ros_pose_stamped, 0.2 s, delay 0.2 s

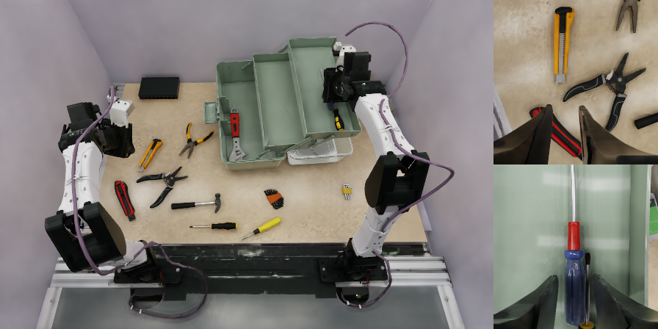R 509 -265 231, 76 9 -64, 9 -100 -2, 34. L 337 377 184, 61 -17 -77, -27 -96 0, 28. Camera -161 15 972, 48 -1 -88, -1 -100 0
right_pose: {position: {x: 0.5088, y: -0.2646, z: 0.2311}, orientation: {x: -0.905, y: -0.038, z: -0.422, w: 0.030}}
right_gripper: {position: 0.0336}
left_pose: {position: {x: 0.3369, y: 0.3771, z: 0.1839}, orientation: {x: 0.933, y: -0.127, z: 0.334, w: 0.044}}
left_gripper: {position: 0.0277}

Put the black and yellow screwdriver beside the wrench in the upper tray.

right_pose: {position: {x: 0.4881, y: -0.2807, z: 0.3136}, orientation: {x: -0.897, y: 0.004, z: -0.441, w: 0.014}}
right_gripper: {position: 0.0391}
left_pose: {position: {x: 0.3368, y: 0.3771, z: 0.1839}, orientation: {x: 0.933, y: -0.127, z: 0.334, w: 0.044}}
left_gripper: {position: 0.0281}
